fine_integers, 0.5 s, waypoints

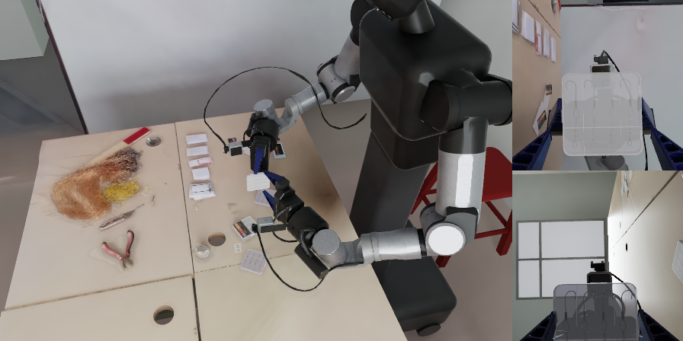R 395 0 159, 42 91 0, 0 0 -100, 66. L 370 20 159, 43 -90 0, 0 0 100, 83. Camera 562 807 1014, -15 -70 -70, -98 21 0
39460,32,15874,-15442,3415,-3397,6598,36954,1985,15901,15422,3500,3436,8326

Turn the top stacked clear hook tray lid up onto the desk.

39742,-1636,14420,-17202,2027,-3758,5167,36044,4293,15677,15779,3329,3496,8628
